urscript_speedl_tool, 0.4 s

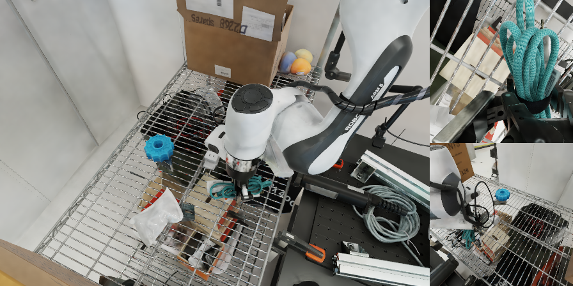R 63 659 326, 0 100 -1, 17 -1 -99, 42. Camera 682, 0 80 60, 100 0 0

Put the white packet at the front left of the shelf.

speedl(in_tool([-0.002, 0.000, 0.000, 0.01, 0.01, 0.00]), a=5)
rq_move(49)
